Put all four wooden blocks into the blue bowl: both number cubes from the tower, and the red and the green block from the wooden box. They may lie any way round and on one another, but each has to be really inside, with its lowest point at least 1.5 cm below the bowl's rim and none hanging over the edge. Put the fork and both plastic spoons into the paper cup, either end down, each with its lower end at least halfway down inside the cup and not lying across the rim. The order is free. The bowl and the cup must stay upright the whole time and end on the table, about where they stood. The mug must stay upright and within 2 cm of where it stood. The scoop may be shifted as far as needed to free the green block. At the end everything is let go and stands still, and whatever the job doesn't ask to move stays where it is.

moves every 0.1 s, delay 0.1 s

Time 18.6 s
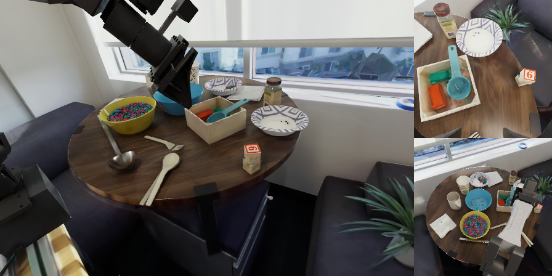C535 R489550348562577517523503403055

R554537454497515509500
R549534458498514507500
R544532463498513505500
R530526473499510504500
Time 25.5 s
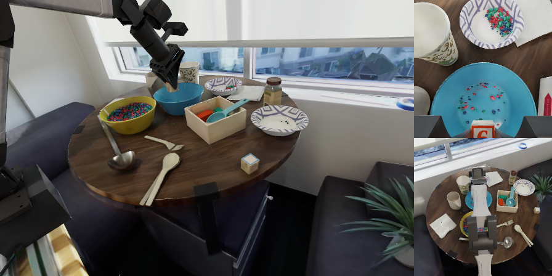C535 R461566415534587536570502429027

R500534507496503503490
R507522502497504501490
R508506503500504499490
R509497505502503497490
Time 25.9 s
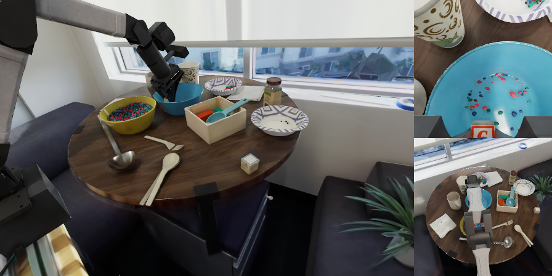C535 R459578415528591530570502429027

R509493505502503497490
R509493505502503497490
R509492506502503497490
R509492505502503496490
R509492506503503497490
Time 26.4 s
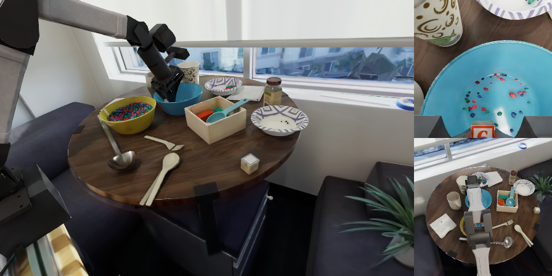C535 R459578415528591529569501428027

R508492505502502497490
R507493505502501498490
R505495504
R502498502
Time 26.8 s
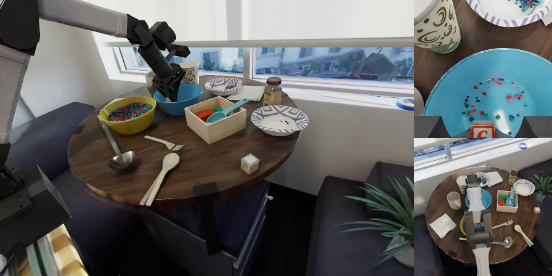C535 R461576417531590531568501427027

hold
hold
hold
hold
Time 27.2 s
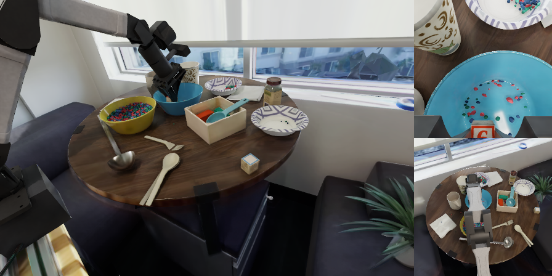C535 R461577417531590531568501427027

hold
R500499500500500499515
R500499500500500500515
R500500499500500500514
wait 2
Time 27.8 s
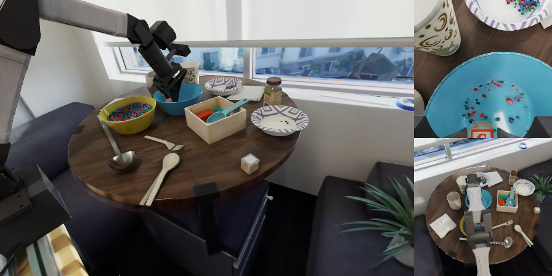C535 R461576417532590531568501427039

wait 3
R499484498502500498500
R498467498504501496500
R499456494505500495500
R499446490506499494500
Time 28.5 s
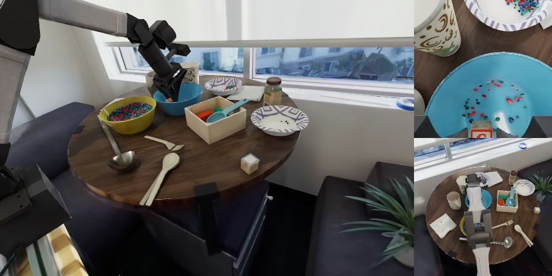C535 R461574417532589532568501427039

R508444473506500494500
R517449456505500494500
R525458439503500496506
R526466431502499497506
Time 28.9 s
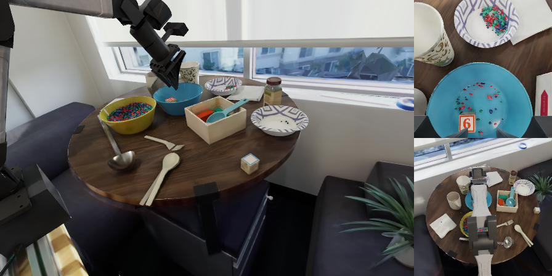C535 R469558405541585535564500423042

R527471432502498497505
R526473435503496497500
R528476437504495496500
R532476439504495495500
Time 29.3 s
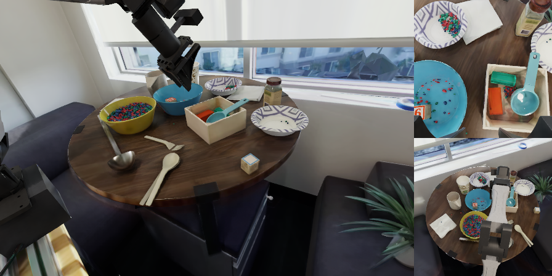C535 R482553380544584533560500420046

R536480440504495494505
R541486443504495493505
R540508444503496496500
R538528445502496499500
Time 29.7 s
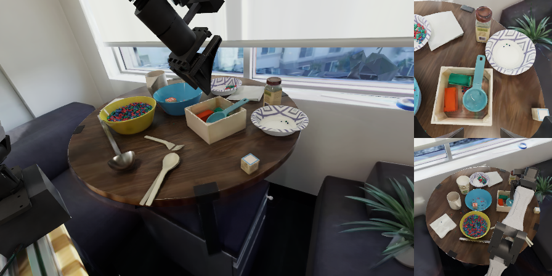C535 R496548356551579534557498418051

R535542449502496501500
R535543452502496500500
R529539462502496500500
R525534469502497500500
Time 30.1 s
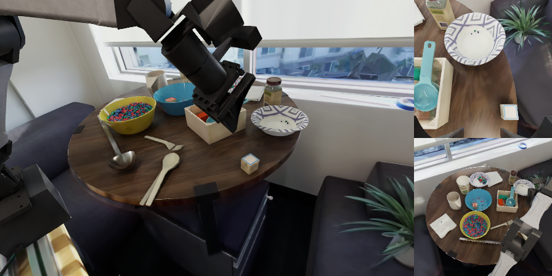C535 R507564337549581532554501416051

R518523482502496499500
R514514490501496498500
R509504498501496498500
R507498503501496497500
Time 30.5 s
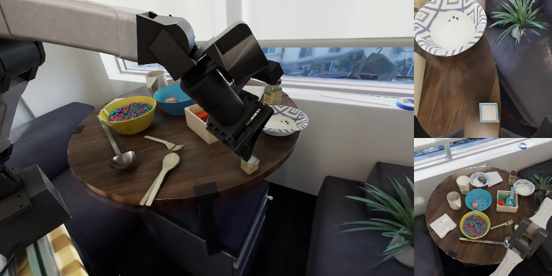C535 R512571330548581532554502416051

R504497504502497498500
R503498504502497499500
R502499503501497499500
R502499503501497499500
